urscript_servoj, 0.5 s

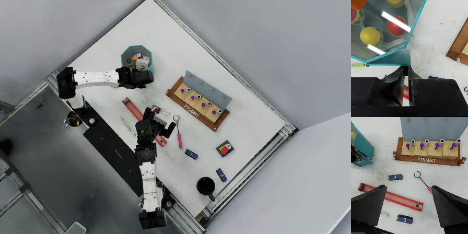R joints 53 67 62 -31 31 25, 261 -84 255, 84 25 -48, 24 -97 -7, 89. L joints -32 98 76 -51 -29 -58, 336 163 123, 49 28 -83, 50 -86 0, 8. Camera 116 -321 1487, 15 16 -98, 72 -70 0
servoj([0.9175, 1.1737, 1.0872, -0.5377, 0.5452, 0.4349]) # right
rq_move(1) # right
servoj([-0.5619, 1.7103, 1.3296, -0.8874, -0.5098, -1.0102]) # left
rq_move(232) # left

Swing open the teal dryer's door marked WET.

servoj([-0.5526, 1.5033, 1.0837, -0.6339, -0.3085, -0.4985]) # left
rq_move(255) # left
